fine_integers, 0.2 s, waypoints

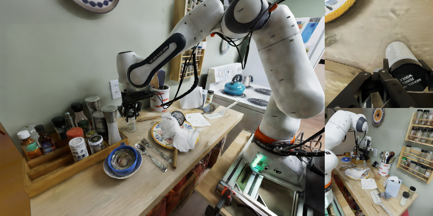R 574 329 75, 0 0 -100, 8 100 0, 46. Camera 21 644 473, 62 -63 -46, -70 -72 4
57386,32936,7549,-1180,-31352,66,4603

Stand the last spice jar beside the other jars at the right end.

57141,32231,9647,-1167,-31351,54,579
